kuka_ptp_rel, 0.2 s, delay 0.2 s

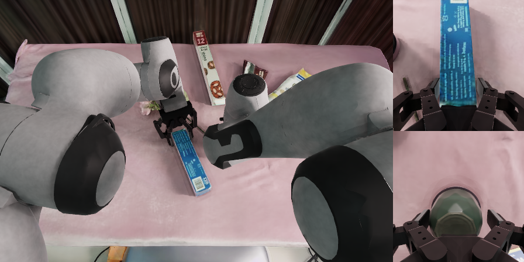R joints 5 18 6 -142 -6 160 61, 457 -144 38, -1 0 -100, -100 -1 1, 85. L joints -19 38 0 -105 -19 116 109, 478 25 31, -49 -14 -86, -33 94 3, 56. Camera 128 -33 872, 41 1 -91, -3 -100 -2

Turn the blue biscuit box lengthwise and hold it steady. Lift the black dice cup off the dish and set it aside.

R: PTP_REL {A1 -0.03, A2 -0.22, A3 0.07, A4 -0.12, A5 0.10, A6 -0.16, A7 -0.05}
R: GRIP(32.0)
L: PTP_REL {A1 -0.07, A2 -0.34, A3 0.09, A4 -0.41, A5 -0.25, A6 0.32, A7 0.26}
L: GRIP(43.0)
